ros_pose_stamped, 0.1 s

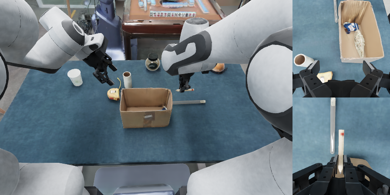R 453 -202 178, 1 -4 -100, -100 -7 0, 9. L 468 115 237, -1 -54 -84, -100 2 0, 84. Camera -85 -18 779, 62 -2 -78, -1 -100 2
right_pose: {position: {x: 0.4525, y: -0.2020, z: 0.1777}, orientation: {x: 0.731, y: -0.682, z: 0.014, w: 0.011}}
right_gripper: {position: 0.0092}
left_pose: {position: {x: 0.4685, y: 0.1146, z: 0.2374}, orientation: {x: 0.670, y: -0.687, z: 0.196, w: 0.201}}
left_gripper: {position: 0.0845}

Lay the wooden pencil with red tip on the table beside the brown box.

right_pose: {position: {x: 0.4550, y: -0.2097, z: 0.1442}, orientation: {x: 0.724, y: -0.689, z: 0.019, w: 0.013}}
right_gripper: {position: 0.0003}
left_gripper: {position: 0.0848}
